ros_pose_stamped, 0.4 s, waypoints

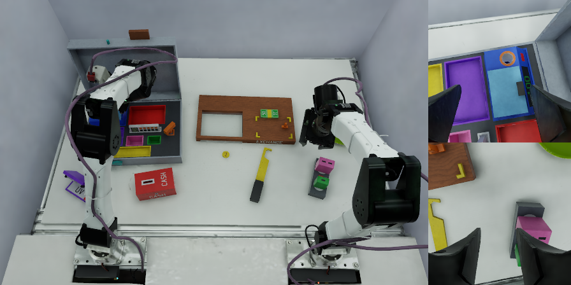R 320 -301 114, 37 -11 -92, -24 -97 2, 44. L 431 368 130, 8 87 -48, 99 -10 -4, 88. Camera -166 6 976, 49 0 -87, 1 -100 0
right_pose: {position: {x: 0.3196, y: -0.3009, z: 0.1144}, orientation: {x: 0.974, y: -0.117, z: 0.193, w: 0.034}}
right_gripper: {position: 0.0438}
left_pose: {position: {x: 0.4309, y: 0.3678, z: 0.1301}, orientation: {x: -0.645, y: -0.568, z: -0.369, w: 0.353}}
left_gripper: {position: 0.0877}

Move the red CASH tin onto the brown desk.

right_pose: {position: {x: 0.3874, y: -0.3761, z: 0.0816}, orientation: {x: 0.979, y: -0.145, z: 0.142, w: 0.017}}
right_gripper: {position: 0.0436}
left_pose: {position: {x: 0.4098, y: 0.3453, z: 0.1752}, orientation: {x: -0.747, y: -0.452, z: -0.397, w: 0.282}}
left_gripper: {position: 0.0878}
